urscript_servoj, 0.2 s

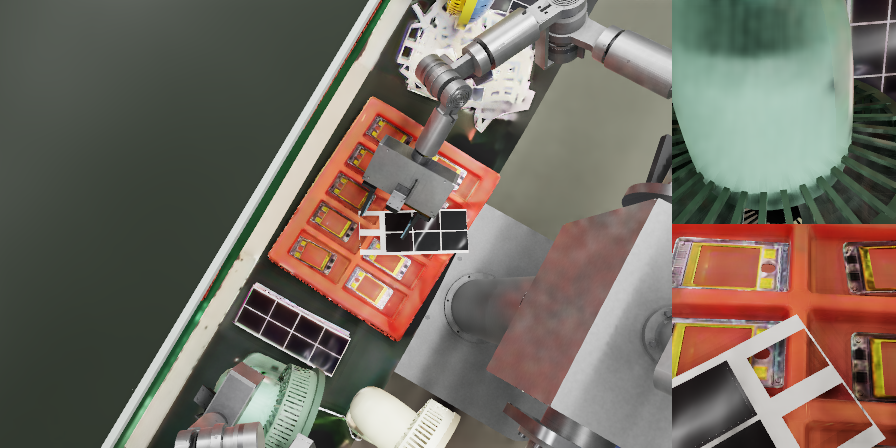R joints 154 -76 8 78 -87 46 -39, 350 -18 178, -1 73 -68, 100 0 -1, 82. L joints -144 -76 119 -103 -54 139 -52, 417 391 300, -1 -2 -100, -2 -100 2, 82. Camera 360 141 1268, 6 -9 -99, -87 -50 -1
servoj([2.6876, -1.3335, 0.1385, 1.3638, -1.5224, 0.7960, -0.6738]) # right
rq_move(0) # right
servoj([-2.5195, -1.3343, 2.0812, -1.8032, -0.9371, 2.4245, -0.9079]) # left
rq_move(0) # left

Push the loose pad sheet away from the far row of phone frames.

servoj([2.7503, -1.3323, 0.0984, 1.3424, -1.5552, 0.8450, -0.5991]) # right
